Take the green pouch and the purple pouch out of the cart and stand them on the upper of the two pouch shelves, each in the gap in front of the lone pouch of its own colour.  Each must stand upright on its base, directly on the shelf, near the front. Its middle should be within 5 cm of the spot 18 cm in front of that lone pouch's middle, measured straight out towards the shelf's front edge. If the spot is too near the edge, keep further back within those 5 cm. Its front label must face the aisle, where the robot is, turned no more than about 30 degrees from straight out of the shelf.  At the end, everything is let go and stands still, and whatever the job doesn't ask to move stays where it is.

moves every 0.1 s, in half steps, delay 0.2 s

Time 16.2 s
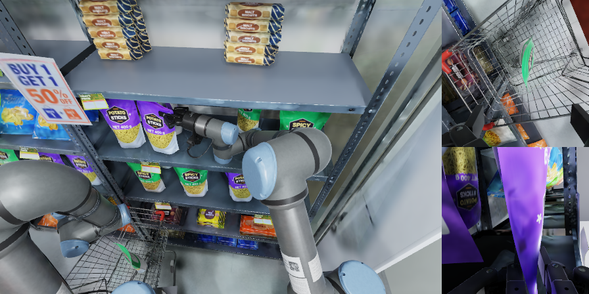C547 R435641433411501546454490412020 L359758352500599513441510420088

L487616491
L491608494500500498500
L493610495
L495610495
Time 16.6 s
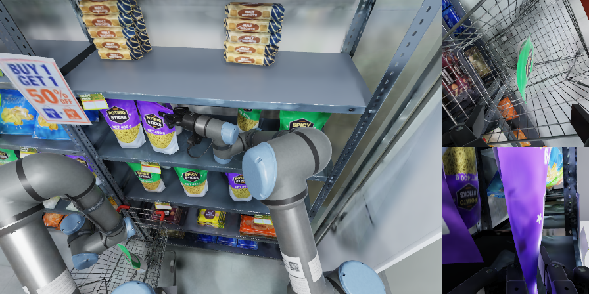C547 R435641433411501546454490412020 L357779351500599514441512420088

L497610495
L496608497
L498610498502500500500
L498594498
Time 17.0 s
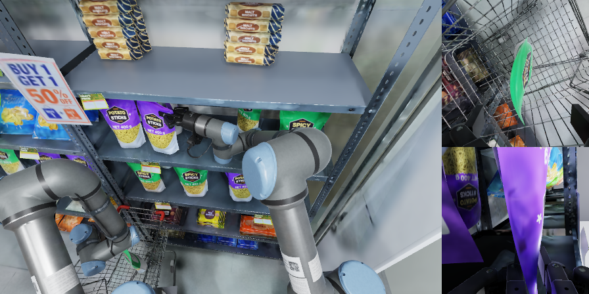C547 R435641433411501546454490412020 L356799350500599515441512420088

L500580498
L500544498
L500520498
hold
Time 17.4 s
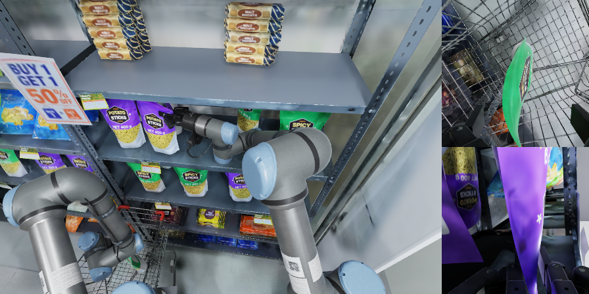C547 R435641433411501546454490412019 L356813350500599516441513420088

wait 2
R500502500
R500504500
R500504500
R500504498
R500506498
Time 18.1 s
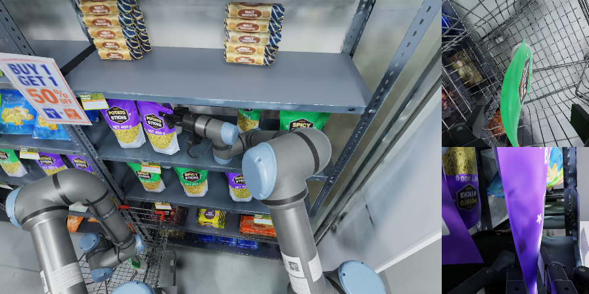C547 R435642433411501546454490412019 L356813350500599516441513420088

R500506498
R502506500
R502506500
R502508500
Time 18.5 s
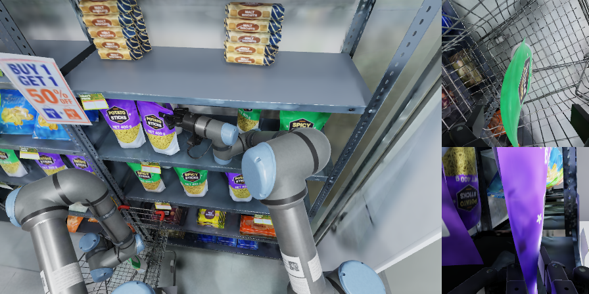C547 R435642433411500546454490412019 L356813350500599516441513420088

R500508500
R500508500
R502506500
R502506498
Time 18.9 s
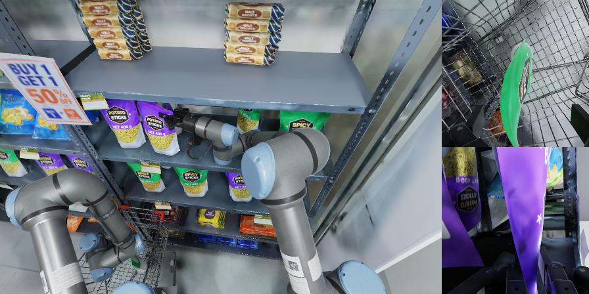C547 R435643433411501546454490412019 L356813350500599516441513420088

R502506498
R500508500
R500508500
R500508500
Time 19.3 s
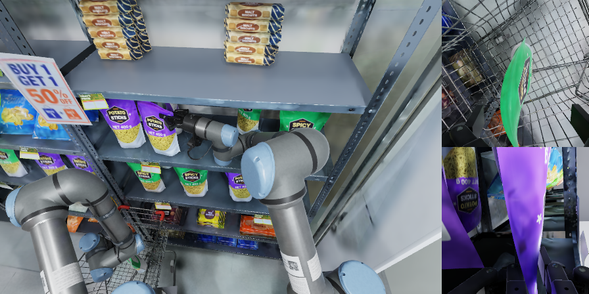C547 R435644433411500546454490412019 L356813350500599516441513420088

R500500500
hold
R500498500
R502496498
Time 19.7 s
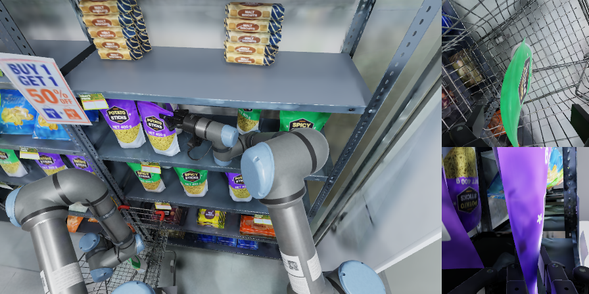C547 R435644433411500546454490412019 L356813350500599516441513420088

R502494498
R502496498
R502496498
R502496498
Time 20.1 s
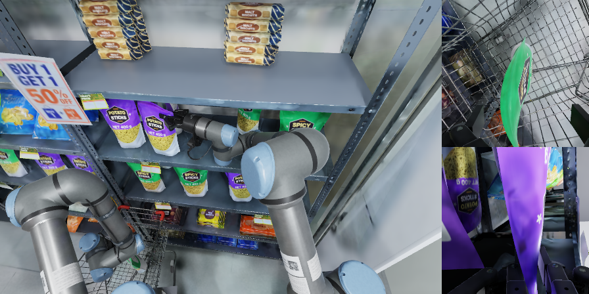C547 R435644433411501546454490412019 L356813350500599516441513420088

R502496498
R502496498
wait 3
R500500500502500500540 L504520513493500503500
R500500500502500500540 L505538525488500508500
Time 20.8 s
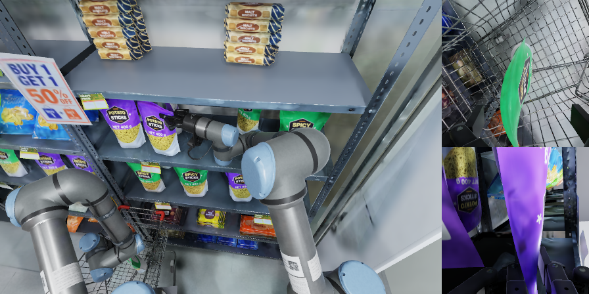C547 R435643432411501546454490412019 L356813350500599516441513420088

R500500500500500500540 L509560538484500511500
R500504502498500500537 L507566536484500511500
R500502502500500500524 L502568529489500506500
R500500500500500500512 L497564516493500503500
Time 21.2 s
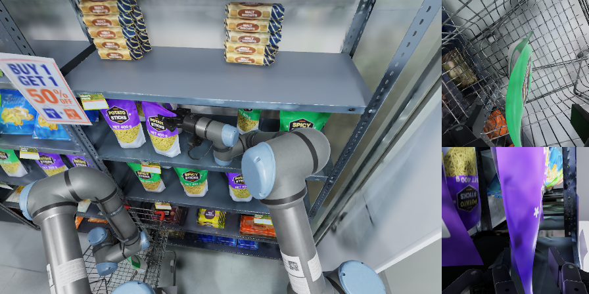C547 R435643432411500546454490412054 L356821356495600508441503420088

R516502493 L495560507498500500460
R529504485 L493556503498500500460
R548500475 L496536501500500500460
R551496471 L498518498500500500460
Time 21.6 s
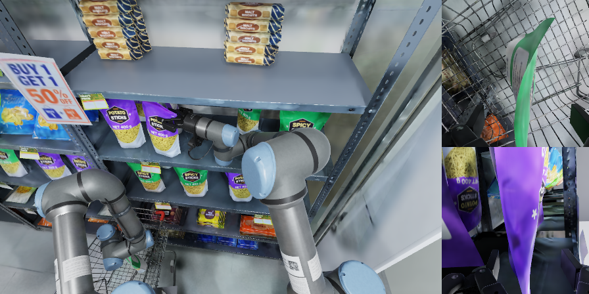C547 R438644431411501546454490412066 L355832359493600505440500420070

R573496461 L502504498500500500460
R589496454 L503504496498500500460
R580498426500502500522 L503504496498500500468
R556500405500504500522 L503504496498500500472
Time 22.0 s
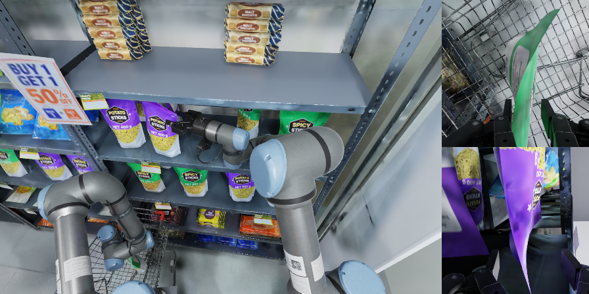C547 R450644425411501546454490412066 L355834359493600505440500420028

R518500377498506498520 L502502498500500500473
R500500367499506496508 L502502498500500500475
R485500358497508493500 L500502498500500500475
R485502358497508493500 L500502498500500500475
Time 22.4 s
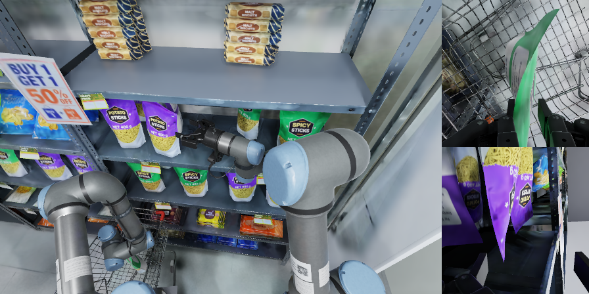C547 R456644406413502549451490413088 L355834359493600505440500420026

R485502358497508493500
R485502358499508496500
R487502359499508496500
R485502360499508496500
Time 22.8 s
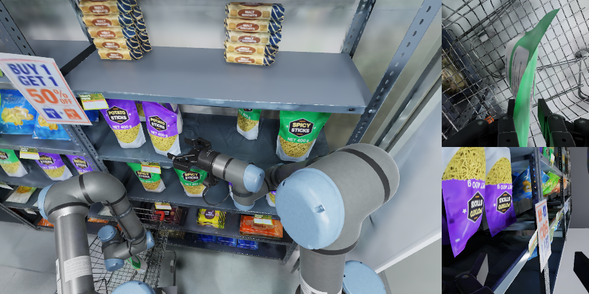C547 R453645381415507553447491416088 L355834359493600505440500420025

R490502388499506496500
R491502413499504496500
R496500456
R498498479
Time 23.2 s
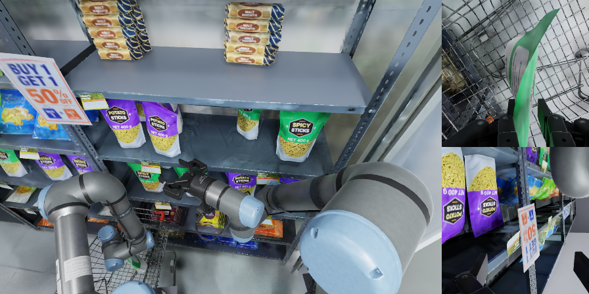C547 R451645360418509556443491418088 L355834359493600505440500420025

hold
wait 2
L500478498
L500456498
L500412502
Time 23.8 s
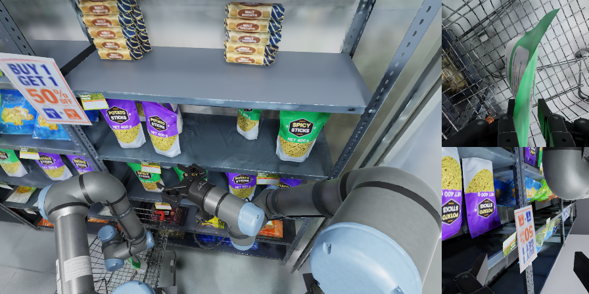C547 R451645357418510556443492418088 L355834358493600505440500420025

L497386505
L497352505
L497340505
L497330505
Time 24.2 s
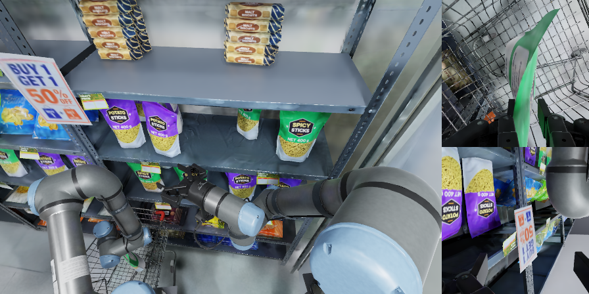C547 R451645357418510556443492418088 L355816358493600504440499420025

L497330504
L497330504
L496330501
L499330504
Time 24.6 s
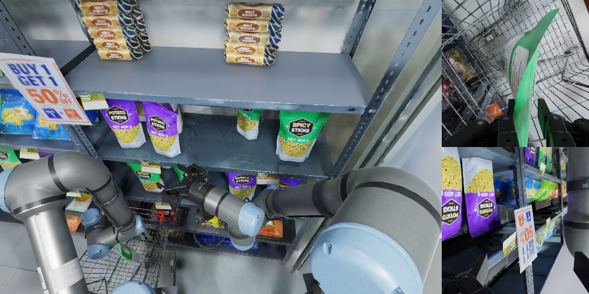C547 R451645357418510556443492418088 L355785358494600504440499420025

L503330505
L516332509500498500490
L528334514
L546338517
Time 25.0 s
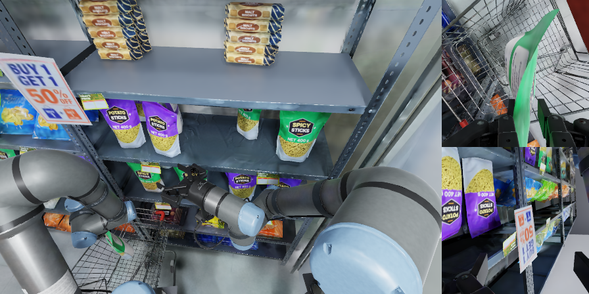C547 R451645357418510556443492418088 L356755359494600504441499420025

L555342519500498500490
L571348524500496500490
L578352528498496500490
L584356529498496500490
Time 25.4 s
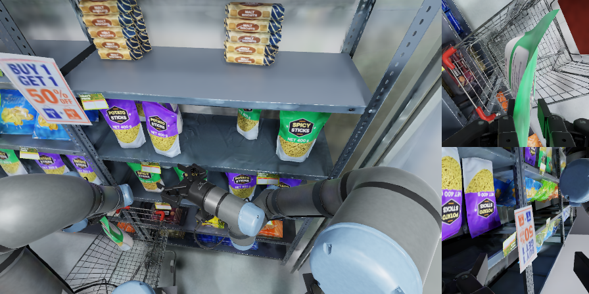C547 R451645357418510556443492418088 L366727361494600503442499419025

L584356531
L586358529500496498490
L586358529498496498490
L588358530
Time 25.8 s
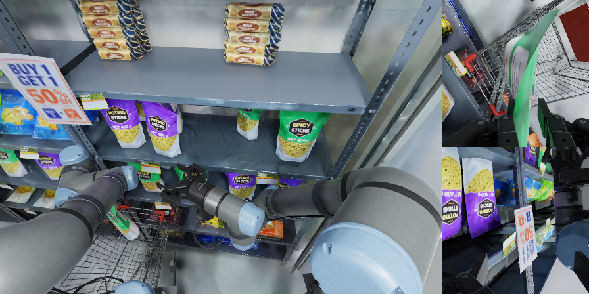C547 R451645357418510556443492418088 L381702366494600501444498417025

L588356530498496500490
L588356530498496500490
L586356527
L586358527498496498490
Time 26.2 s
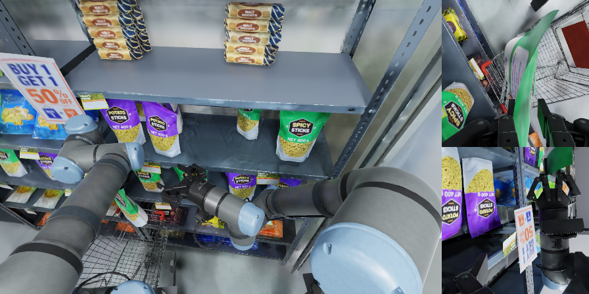C547 R451645357418510556443492418088 L397677371495600498446496416025

L586358527
L584362527498494498490
L582368527
L565398521
